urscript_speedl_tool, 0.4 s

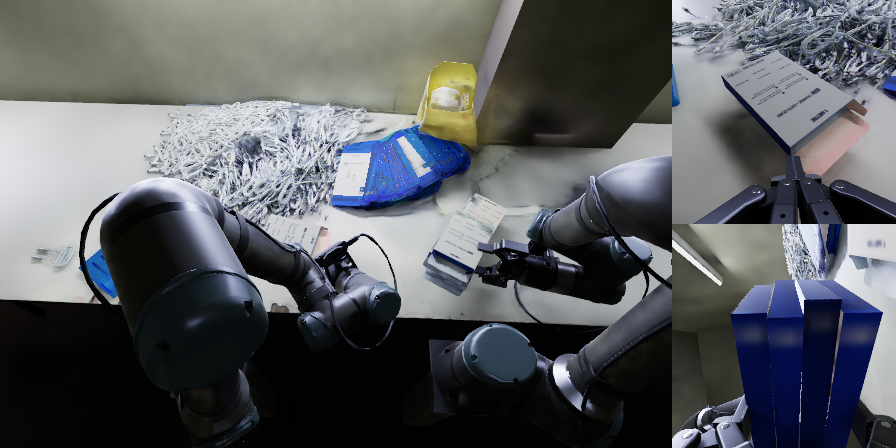R 321 806 419, -96 -1 27, -5 98 -17, 78. L -63 890 449, -48 61 63, 79 0 61, 1. Camera 939, -1 84 54, 100 1 0

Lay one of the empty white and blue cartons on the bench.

speedl(in_tool([0.000, 0.000, 0.000, 0.00, 0.00, 0.00]), a=5) # right
rq_move(143) # right
speedl(in_tool([-0.042, -0.004, 0.033, 0.00, 0.00, 0.00]), a=5) # left
rq_move(210) # left
